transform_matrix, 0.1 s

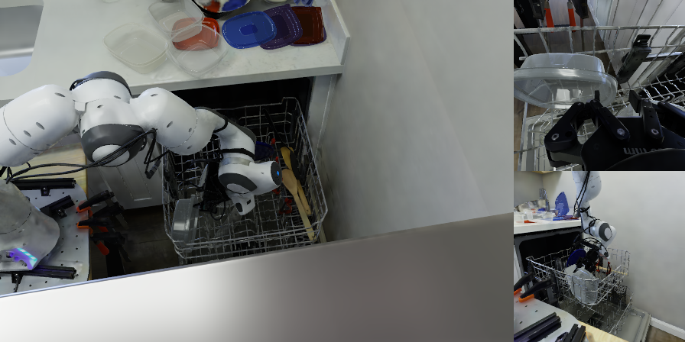R 458 90 -264, -68 32 -66, 33 94 11, 55. Camera 481 -606 903, 14 54 -83, 97 -25 0
matrix: -0.655 0.328 -0.681 0.458 0.138 0.938 0.318 0.090 0.743 0.114 -0.660 -0.264; gripper: 0.055

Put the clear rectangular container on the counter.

matrix: -0.672 0.326 -0.665 0.439 0.149 0.939 0.309 0.095 0.725 0.108 -0.680 -0.281; gripper: 0.054
